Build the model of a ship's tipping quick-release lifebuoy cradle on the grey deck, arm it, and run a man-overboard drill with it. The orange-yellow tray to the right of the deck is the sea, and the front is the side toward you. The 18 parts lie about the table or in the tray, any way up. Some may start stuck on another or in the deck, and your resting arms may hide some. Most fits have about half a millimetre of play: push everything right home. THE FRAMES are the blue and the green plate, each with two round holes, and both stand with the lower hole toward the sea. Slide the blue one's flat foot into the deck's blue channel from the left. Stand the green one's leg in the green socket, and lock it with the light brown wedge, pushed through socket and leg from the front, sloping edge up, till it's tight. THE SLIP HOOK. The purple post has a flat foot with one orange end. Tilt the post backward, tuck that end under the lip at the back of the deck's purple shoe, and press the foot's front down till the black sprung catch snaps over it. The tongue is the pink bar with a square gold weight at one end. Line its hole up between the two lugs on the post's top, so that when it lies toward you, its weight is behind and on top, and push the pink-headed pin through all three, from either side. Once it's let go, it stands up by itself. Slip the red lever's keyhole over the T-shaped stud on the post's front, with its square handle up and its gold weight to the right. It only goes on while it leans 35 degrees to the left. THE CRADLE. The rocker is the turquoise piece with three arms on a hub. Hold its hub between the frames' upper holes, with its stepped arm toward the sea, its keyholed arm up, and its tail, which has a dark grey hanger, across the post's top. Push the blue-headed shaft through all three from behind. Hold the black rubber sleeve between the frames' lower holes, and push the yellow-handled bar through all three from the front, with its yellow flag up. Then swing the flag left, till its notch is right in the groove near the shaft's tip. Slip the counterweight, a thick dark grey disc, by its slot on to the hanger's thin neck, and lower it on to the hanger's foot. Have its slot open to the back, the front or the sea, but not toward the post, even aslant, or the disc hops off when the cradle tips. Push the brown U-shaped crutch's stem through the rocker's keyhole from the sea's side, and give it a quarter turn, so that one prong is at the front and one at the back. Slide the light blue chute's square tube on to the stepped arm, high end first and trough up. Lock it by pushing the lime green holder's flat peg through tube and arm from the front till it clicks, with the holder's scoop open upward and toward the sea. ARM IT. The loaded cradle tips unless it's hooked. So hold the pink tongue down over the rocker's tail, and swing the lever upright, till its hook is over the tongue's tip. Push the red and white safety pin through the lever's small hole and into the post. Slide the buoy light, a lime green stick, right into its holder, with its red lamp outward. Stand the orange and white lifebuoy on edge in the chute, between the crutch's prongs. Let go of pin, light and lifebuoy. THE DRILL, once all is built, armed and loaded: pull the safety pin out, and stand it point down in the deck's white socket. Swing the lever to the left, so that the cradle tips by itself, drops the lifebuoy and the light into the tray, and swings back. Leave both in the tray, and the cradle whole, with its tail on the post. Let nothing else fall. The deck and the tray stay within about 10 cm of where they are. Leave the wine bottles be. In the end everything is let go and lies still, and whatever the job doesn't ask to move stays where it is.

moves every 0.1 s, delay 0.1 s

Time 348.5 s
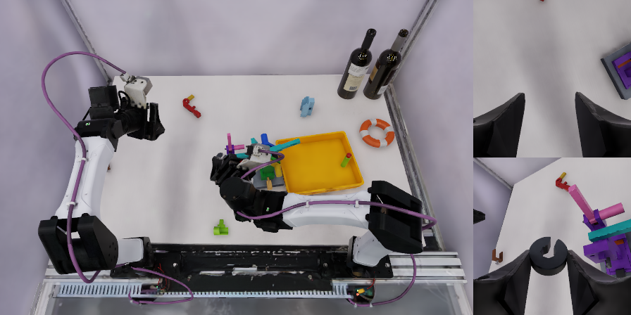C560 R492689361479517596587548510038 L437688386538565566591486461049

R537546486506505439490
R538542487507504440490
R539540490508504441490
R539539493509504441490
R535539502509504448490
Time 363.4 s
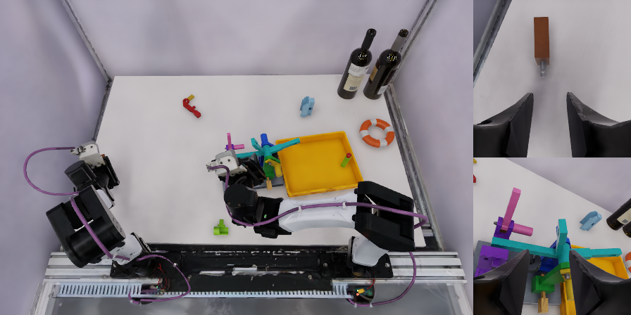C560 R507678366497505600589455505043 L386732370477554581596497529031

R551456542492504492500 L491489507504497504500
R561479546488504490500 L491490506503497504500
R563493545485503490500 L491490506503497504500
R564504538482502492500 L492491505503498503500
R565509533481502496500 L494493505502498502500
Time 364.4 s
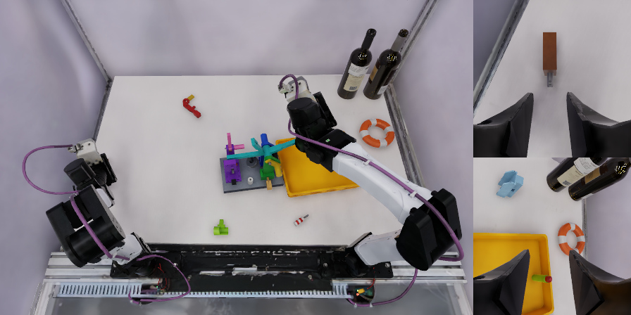C560 R566679395528542586581441502043 L383730372473551582595499532031

R561510483482507514500
R545506480486505515500
R532503479489504515500
R511497485495501512500
R498492491499499510500
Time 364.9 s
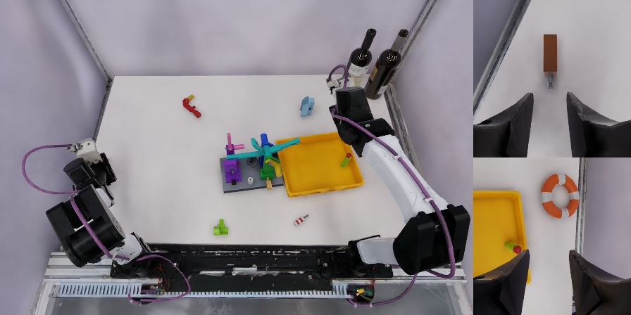C560 R590687389533563570587451503043 L383730372473551582595499532031

R492488497503498508500
R492485500505498506500
R493483502506499505500
R494482502506500505500
R495484503506500504500
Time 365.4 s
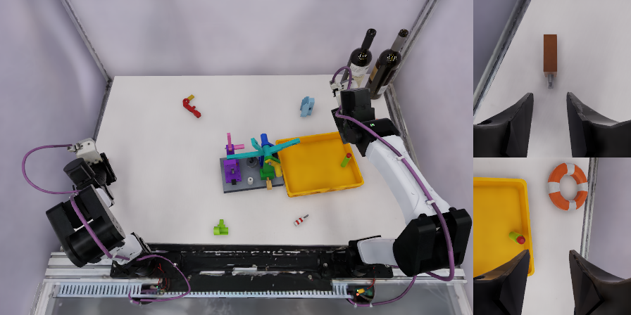C560 R589687387530566569589454506043 L383730372473551582595499532031

R496489502504500503500
R498497501
R499501501
R499502501
hold
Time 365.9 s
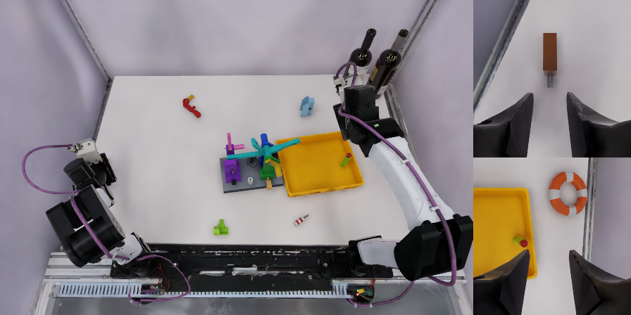C560 R588684388528564572590457504043 L383730372473551582595499532031

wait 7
L499503503
L498506507
L495511513
L494515518
L491517521
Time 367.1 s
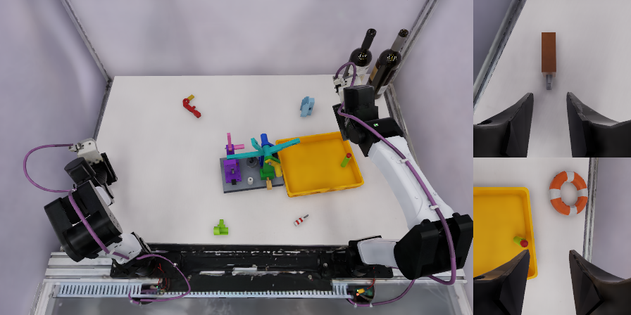C560 R588684388528564572590457504043 L383734374475553581595498531031

L489517523503499502500
L489513521504498503500
L489509518505498504500
L491501512505498504500
L493499506503497503500
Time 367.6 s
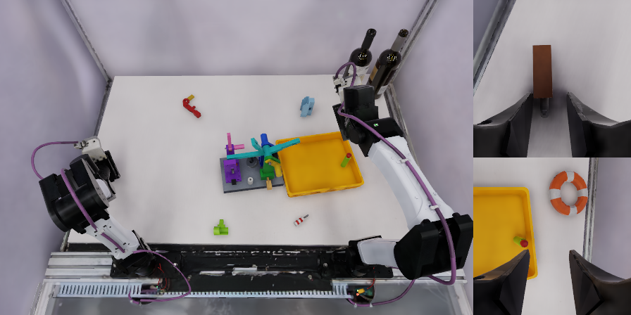C560 R588684388528564572590457504043 L381740381476552582596498529031

L495499502501497502500
L495500501501497501500
L495500500501497501500
L495501500
L496501499
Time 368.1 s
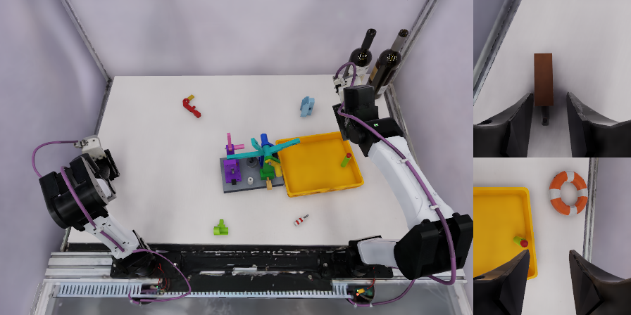C560 R588684388528564572590457504043 L381739382475551582595499530031

L497502499
L499501499
hold
hold
L501501499
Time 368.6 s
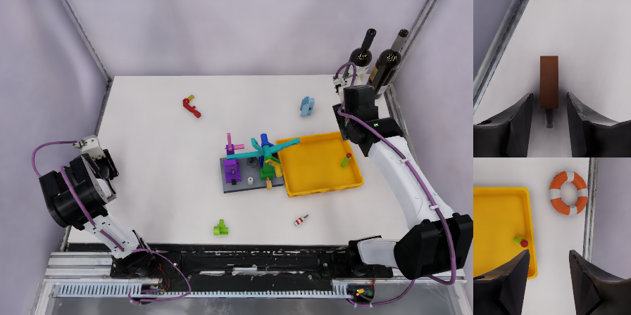C560 R588684388528564572590457504043 L380739382473550582595499532031

L501502499
L501502499
L501502499
L501501499
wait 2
L501501499500501500469
L501501499500501500469
L501501499500501500480
L501501499500501500485
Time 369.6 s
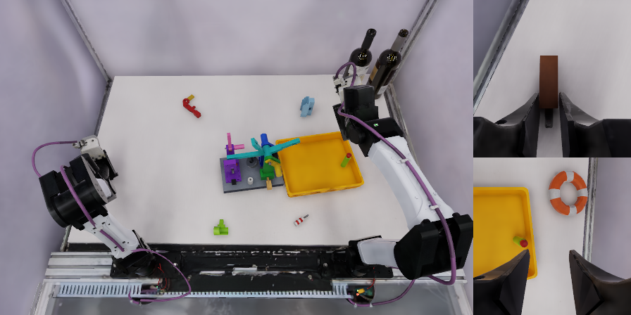C560 R588684388528564572590457504043 L380739381473550582595499532016

L501501499500501500485
L501501499500501500485
L502501499
L502501499
L502501499
L501501499
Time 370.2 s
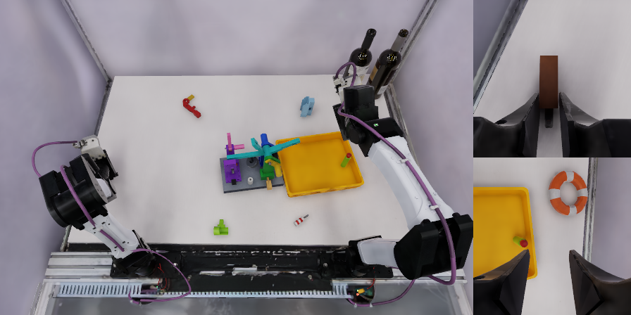C560 R588684388528564572590457504043 L380739382473550583595499531016

hold
hold
hold
R500500500500500500510 L502491502500501500490
R500500500500500500510 L503481504501502499490
R500500500500500500508 L515468514504508500490
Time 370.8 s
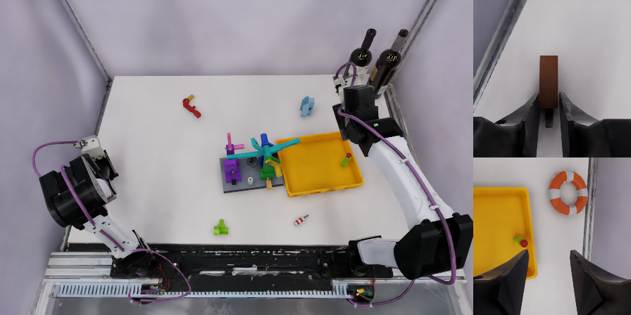C560 R588684388528564572590457504052 L381739381474550582595499531016

L525455525507513501490
L544448539511522502490
L558446548513529503490
R498500500 L567447547514533503490
R497500501501500501500 L572447543514534503490
